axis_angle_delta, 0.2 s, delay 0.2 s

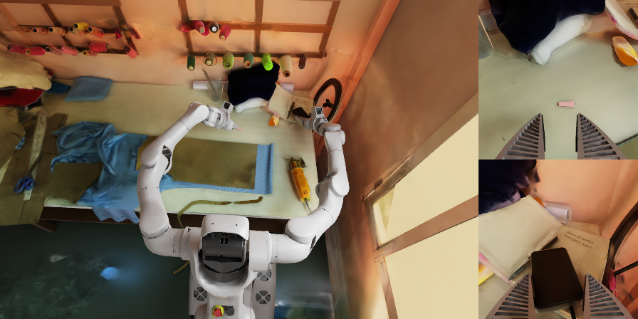R 844 -373 56, 79 24 -57, 28 -96 0, 75. L 730 40 80, 52 -22 -83, -39 -92 0, 47. Camera -188 -49 1220, 52 3 -85, 6 -100 0

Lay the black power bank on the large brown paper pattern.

right position: 0.1 0.4 1.4; rotation: 0.23 -0.95 -0.23 0.6; gripper: 4.8
left position: 0.3 0.0 0.5; rotation: -0.43 -0.84 0.33 0.7; gripper: 4.9
